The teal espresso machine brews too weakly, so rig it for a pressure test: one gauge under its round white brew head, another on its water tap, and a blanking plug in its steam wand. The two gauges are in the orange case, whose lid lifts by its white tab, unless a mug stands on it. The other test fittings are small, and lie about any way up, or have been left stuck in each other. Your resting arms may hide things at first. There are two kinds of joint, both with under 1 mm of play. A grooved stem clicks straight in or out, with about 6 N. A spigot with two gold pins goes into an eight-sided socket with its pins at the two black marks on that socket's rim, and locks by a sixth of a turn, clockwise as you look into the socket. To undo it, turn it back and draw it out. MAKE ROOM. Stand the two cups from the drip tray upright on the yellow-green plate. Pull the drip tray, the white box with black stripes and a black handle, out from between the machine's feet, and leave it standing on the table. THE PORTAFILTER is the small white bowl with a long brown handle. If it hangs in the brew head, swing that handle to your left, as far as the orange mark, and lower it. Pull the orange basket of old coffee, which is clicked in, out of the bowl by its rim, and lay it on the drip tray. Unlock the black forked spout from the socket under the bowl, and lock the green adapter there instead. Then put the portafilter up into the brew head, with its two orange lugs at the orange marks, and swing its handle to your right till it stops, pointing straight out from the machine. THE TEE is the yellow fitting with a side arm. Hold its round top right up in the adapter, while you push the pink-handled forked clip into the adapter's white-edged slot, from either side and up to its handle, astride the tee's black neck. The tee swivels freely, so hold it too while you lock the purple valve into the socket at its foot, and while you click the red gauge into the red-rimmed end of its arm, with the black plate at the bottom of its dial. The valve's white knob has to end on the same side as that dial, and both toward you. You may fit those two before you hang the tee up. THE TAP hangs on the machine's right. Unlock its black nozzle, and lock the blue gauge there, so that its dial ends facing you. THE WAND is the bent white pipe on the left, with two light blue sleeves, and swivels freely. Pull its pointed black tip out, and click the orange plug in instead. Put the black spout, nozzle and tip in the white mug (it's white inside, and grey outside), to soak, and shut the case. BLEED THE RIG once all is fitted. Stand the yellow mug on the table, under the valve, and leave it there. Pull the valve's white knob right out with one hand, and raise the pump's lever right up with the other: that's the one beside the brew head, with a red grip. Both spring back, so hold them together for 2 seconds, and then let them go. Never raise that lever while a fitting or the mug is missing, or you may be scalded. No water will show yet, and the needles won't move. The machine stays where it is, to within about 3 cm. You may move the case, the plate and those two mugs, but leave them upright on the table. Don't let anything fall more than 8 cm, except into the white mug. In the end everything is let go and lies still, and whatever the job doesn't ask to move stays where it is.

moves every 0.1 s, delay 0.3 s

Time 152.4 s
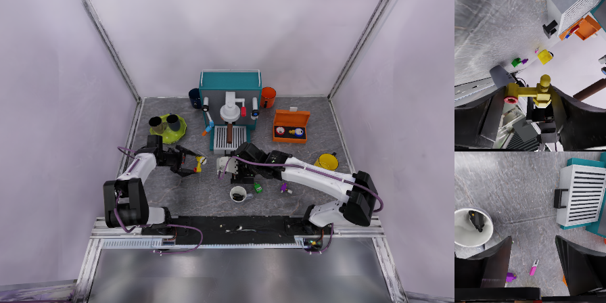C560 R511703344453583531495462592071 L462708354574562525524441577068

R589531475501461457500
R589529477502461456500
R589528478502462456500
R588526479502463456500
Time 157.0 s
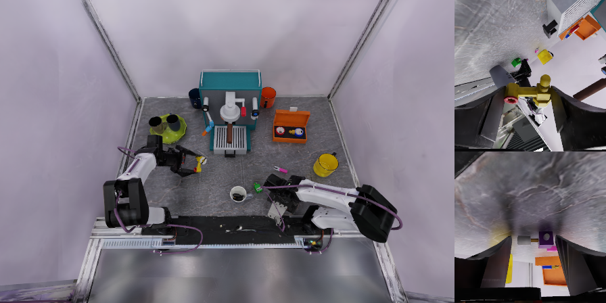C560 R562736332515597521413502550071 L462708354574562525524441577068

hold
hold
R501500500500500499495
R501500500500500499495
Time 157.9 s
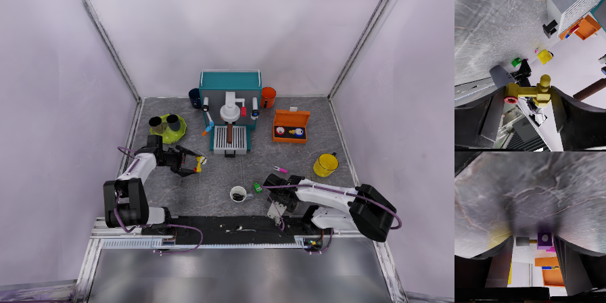C560 R562736332514597521413502550062 L462708354574562525524441577068

R501499500500501500490
R500499500500500500490
R500499500500500500495
R500499500500500500495
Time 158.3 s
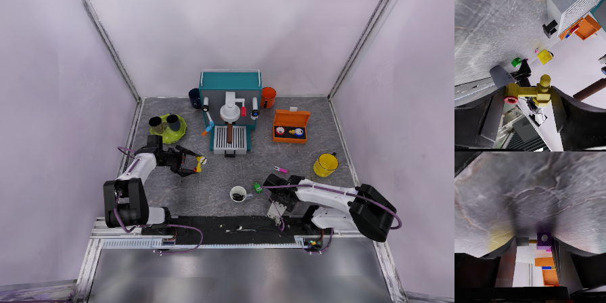C560 R562736332514597521413502550052 L462708354574562525524441577068

R500499500500500500495
R500499500500500500505
hold
hold
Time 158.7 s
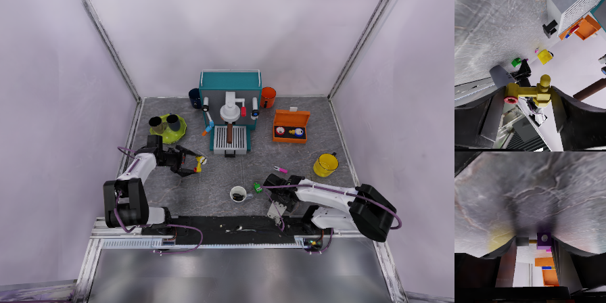C560 R562736332514597521413502550052 L462708354574562525524441577068

R499483500501500501490
R499466500
R484453502504508511490 L499495498498498498490
R468447504506515521490 L498490495496495497490
R458451502505522529490 L497485493495493495490
R452454500504525534490 L497482490493492494490
R448454501502526538490 L495482489491491493490
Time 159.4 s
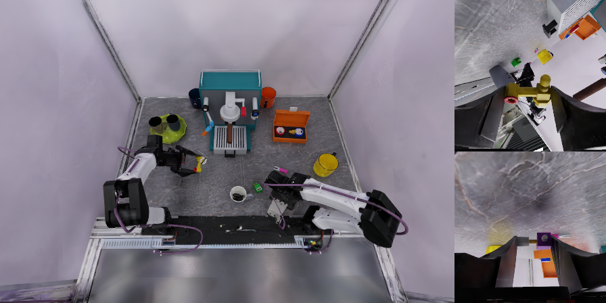C560 R560727333509596525415495552052 L462708354574562525524441577068

R444453502501526542490 L495485488488490493490
R439451504499525546490 L495485487487490493490
R434448506498524549490 L496484487487490493490
R429445508496522551490 L496483487488490493490
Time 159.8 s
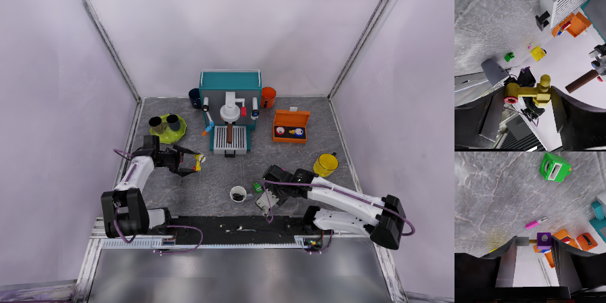C560 R548714334487594531433468567052 L461702353575559529516441579068

R426442509495519552490 L496482488488490492490
R423439509493516554490 L496481488488490492490
R421436509492513556490 L495481489487489492490
R419432509491510557490 L495480489487489492490
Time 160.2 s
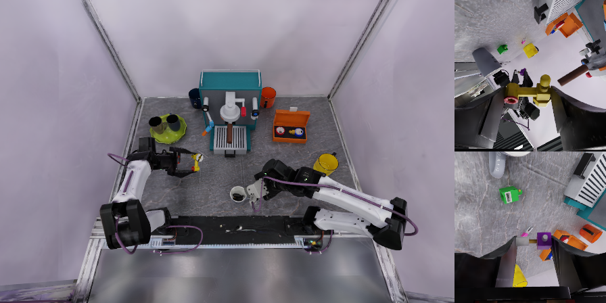C560 R534703335460584536466449579052 L461696350576557531506446584068

R418429509490507558490 L495480489487489492490
R417426509488502558490 L496480489487489491490
R417423508487499559490 L496480489487489491490
R418421507486494558490 L496479489486489491490
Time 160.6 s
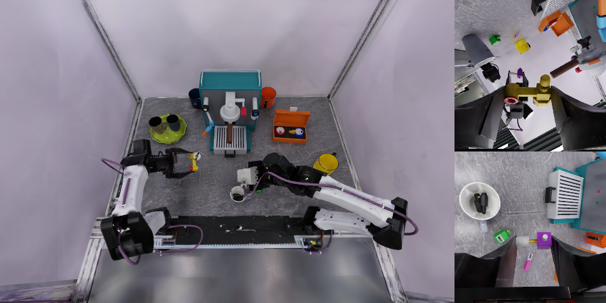C560 R517692337434564539502449586052 L459690347576555535495452587068

R421420506486491558490 L495479489486489491490
R424419505486487557490 L495478489486489490490
R427417505486484556490 L495479488486488490490
R430414503487479555490 L496479488486488490490
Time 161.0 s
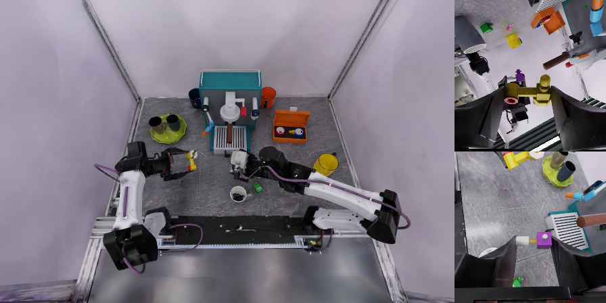C560 R496680339412534534524469592052 L458683345576552539483459589068

R433409502489476554490 L496479488486488490490
R451420498496481545490 L497486491488492491490
R470438493501486534490 L498493494489494493490
R490451490504492524490 L499500497491497495490
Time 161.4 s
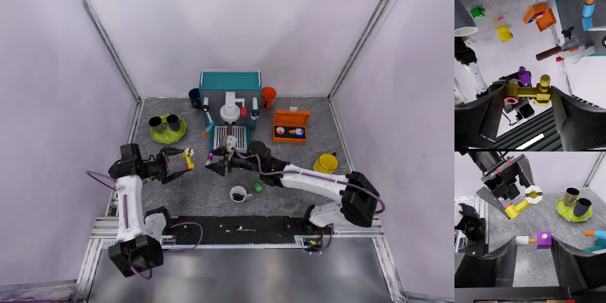C560 R473672343402503522522498598052 L457676342575550543470467590068

R498456492506495518490 L499502499493498496490
R499463494506497514490 L499502500495499497490
R499466494506497513490 L499504500494499498490
R499467495506497512490 L498505500495499499490
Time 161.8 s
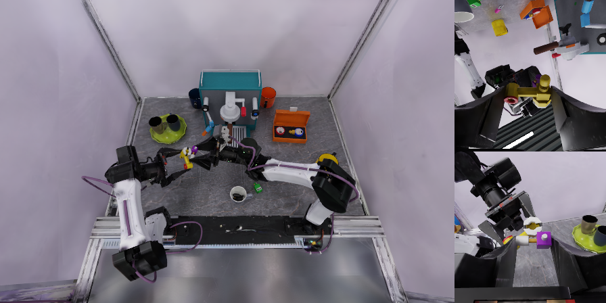C560 R463664344403481513511509599052 L456672340575549545464472589068

R499468494506497512490 L498505501495499500490
R500468494506497511490 L498505500497499501490
R501467493507497511490 L499504500
R501468493507498510490 L499505500
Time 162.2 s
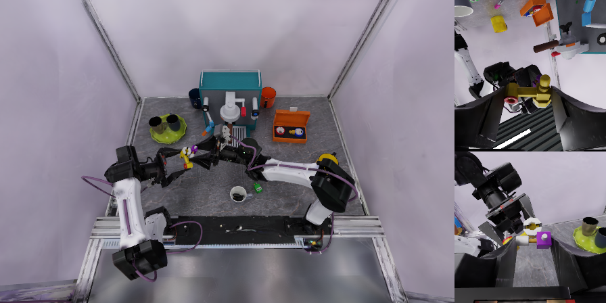C560 R463664344403480513511510599052 L456672340576548544463476590068

R501471492507498510490 L499506499
R501474492506497509490 L499507500498500503490
R501476492506498508490 L498509500498499504490
R501477492505498508490 L498510500497499504490
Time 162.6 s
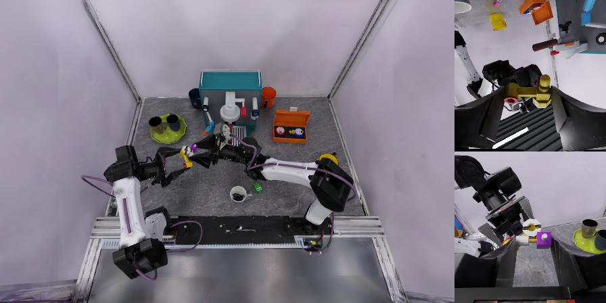C560 R462662345403477513511510599052 L456671340577546544462477590068

R501478492505498507490 L498511499497499504490
R501478492505498507490 L498511499497499504490
R501478492505498507490 L498511499497499504490
R501479492505498507490 L499511499497499504490
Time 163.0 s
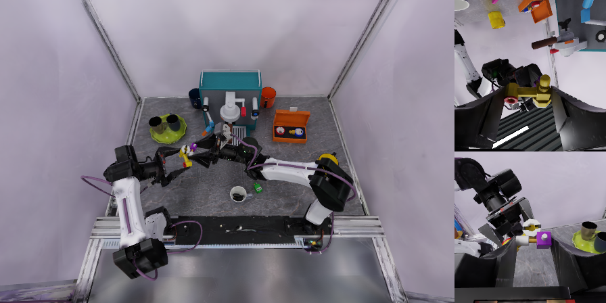C560 R462661345404476513511510599052 L456670340577545545462476589068

R501479492505498507490 L499512499497499504490
R501479492505498507490 L498512499497499504490
R501479492505498507490 L498512499497499505490
R501479492505498507490 L498512499497500505490
R501479492505498507490 L499512499497500505490
R501479492505498507490 L498512500497500504490
R501483493504498506490 L498512500497499504490
R501487495503498505490 L498512499497499504490
R501490496503499504490 L498512499497499505490
R501492497502499503490 L498512499497500505490
R501494497 L499512499497500505490
R501496498501500501490 L499512499497500505490
R501499500 L498512500497499505490
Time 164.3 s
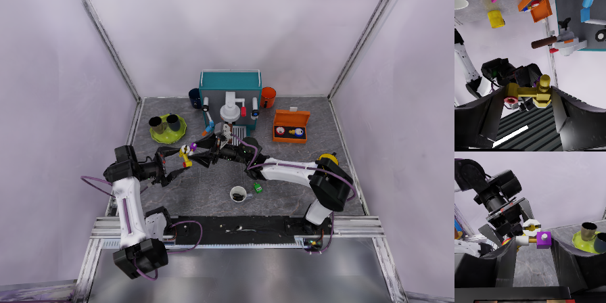C560 R462661345404476513511510599052 L456670340577545545462477589068

R501501500500500500490 L498512500497499505490
L498512499497500505490
L499511499497500504490
L500509499498500503490
L500507499
L500507499
L500507499
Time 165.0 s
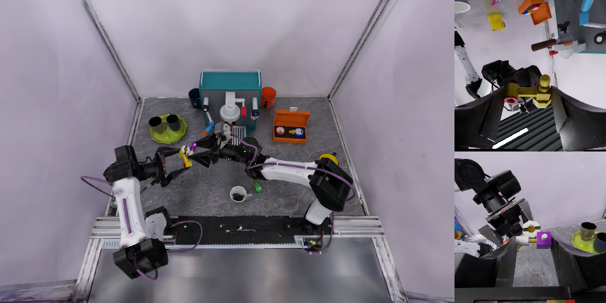C560 R462661345404476513511510599052 L456671340576547545462477589068

L500507499
L500506499
R501501499505498501490 L500507499
R503502499510496501490 L500507499
R504499499510497502490 L500506499
R504497499509498502490 L500506499
R504495498507499502490 L501505499
R504494498505500502490 L501504499
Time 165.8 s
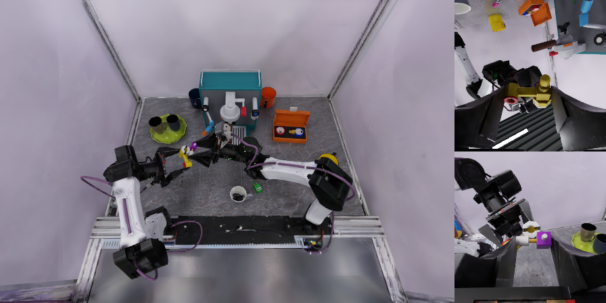C560 R463661346404475511509507599052 L456671340576547545462477589068

R507490498504499501490 L501504499
R511485498503500500490 L500504499
R510486498 L500504500
R509486498 L500502500
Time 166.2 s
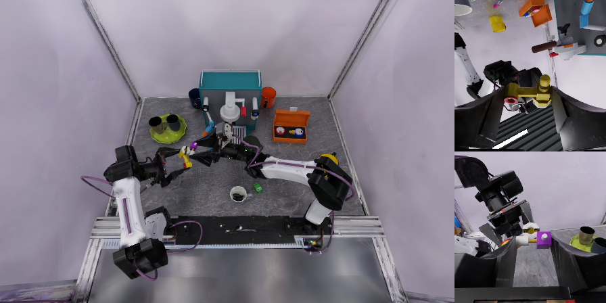C560 R463660346404474508508504600052 L456671340576548544462477590068

R507492502 L501495500
R503507507498504496490 L502491501503501497490
R501517511496505494490 L502491501503501496490
R501518511495505493490 L502491501503501496490
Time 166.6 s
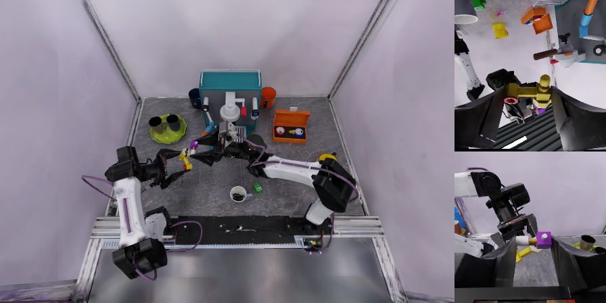C560 R465653343405469502503498600052 L455675340573553543462479590068

R501518511495505494490 L502491501503501497490
R501516510496504494490 L501492501503501497490
R501513508497503496490 L501493501503500498490
R501510505498502497490 L500494501
